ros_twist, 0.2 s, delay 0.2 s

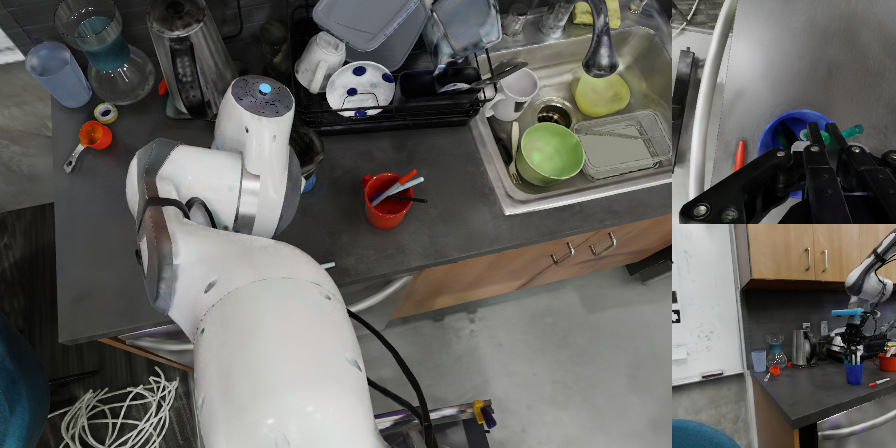R 435 107 148, -3 32 -95, 99 14 2, 10. Camera 99 -11 932, 36 -8 -93, -20 -98 1

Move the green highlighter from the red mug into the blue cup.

twist: {linear: {x: -0.001, y: 0.002, z: 0.000}, angular: {x: 0.01, y: 0.02, z: 0.01}}
gripper: {position: 0.000}
